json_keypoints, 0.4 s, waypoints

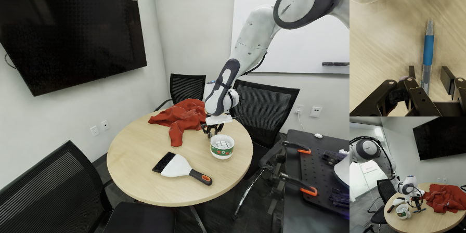R 561 -125 17, 0 0 -100, 78 63 0, 40. Camera 295 570 570, 54 -69 -47, -82 -56 -11
{"arm": {"points": [561.6, -124.8, 137.3, 537.8, -144.0, 17.4, 584.8, -106.1, 17.2]}}

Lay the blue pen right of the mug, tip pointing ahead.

{"arm": {"points": [559.4, -124.4, 137.8, 550.7, -131.0, 17.9, 566.7, -118.1, 17.7]}}
